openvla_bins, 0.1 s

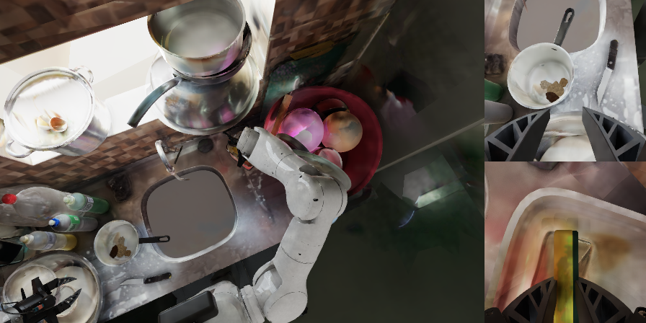R 12 -38 1130, -13 7 99, 41 -91 12, 13. L -529 393 863, 38 -13 91, 46 88 -7, 42. Camera 1159, 0 -26 -96

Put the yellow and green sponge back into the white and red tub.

128 128 129 128 128 129 91 128 128 128 128 128 128 124
